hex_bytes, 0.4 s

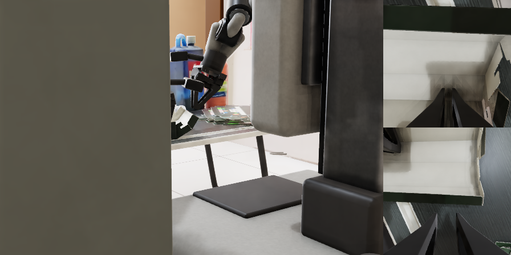R 12 185 1306, -37 91 -16, -23 8 97, 21. L -65 232 1203, 18 98 6, 23 2 -97, 8. Camera 247, 0 18 98, 100 0 0

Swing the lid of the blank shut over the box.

7FB7F3877800800800C2B8027F6803800800800EBC
